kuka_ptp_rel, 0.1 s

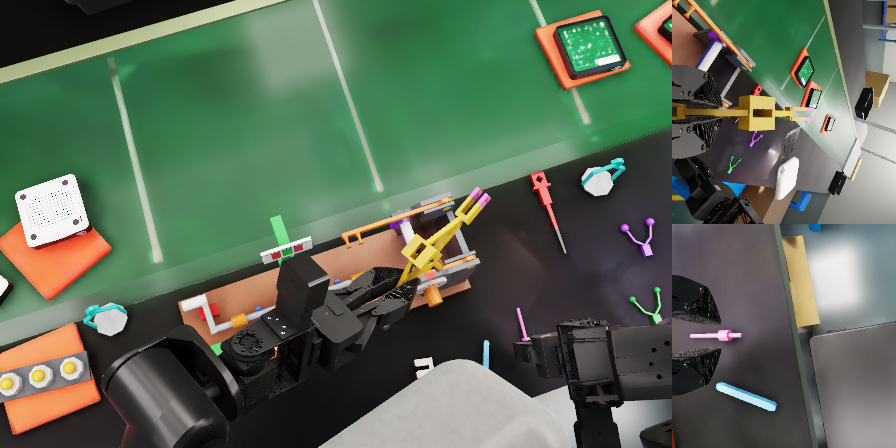R joints -18 -87 74 -138 70 -4 56, 185 -295 45, 19 -3 -98, 17 99 0, 23. L joints -11 26 -27 -139 56 68 -2, 305 -111 262, 22 -87 -43, -87 -38 31, 8. Camera 153 38 1142, 28 -9 -96, -32 -95 0

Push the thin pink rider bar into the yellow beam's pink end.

R: PTP_REL {A1 0.03, A2 0.44, A3 0.02, A4 0.70, A5 0.12, A6 -0.17, A7 -0.25}
R: GRIP(27.7)
L: GRIP(0.0)
